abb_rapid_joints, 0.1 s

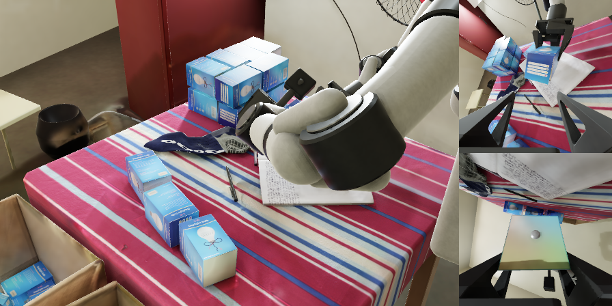R joints -78 51 -123 -94 -132 43 0, 348 -91 152, 42 83 -38, -91 36 -21, 66. L joints -49 76 -70 -126 17 -9 -25, 366 50 215, 23 -81 -54, -90 3 -43, 74. Camera -67 836 755, 47 -68 -56, -82 -57 0
T_ROB_R: MoveAbsJ [-77.8,50.7,-123.0,-93.7,-131.8,43.0,-0.3], vmax, fine, tool0;
T_ROB_R: g_MoveTo 66.4;
T_ROB_L: MoveAbsJ [-49.4,75.6,-69.9,-126.3,17.3,-9.3,-24.9], vmax, fine, tool0;
T_ROB_L: g_MoveTo 74.0;

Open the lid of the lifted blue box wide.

T_ROB_R: MoveAbsJ [-77.6,50.7,-122.9,-93.5,-132.2,43.6,-1.0], vmax, fine, tool0;
T_ROB_R: g_MoveTo 62.4;
T_ROB_L: MoveAbsJ [-48.6,74.7,-69.2,-125.5,18.4,-10.3,-24.1], vmax, fine, tool0;
T_ROB_L: g_MoveTo 74.2;
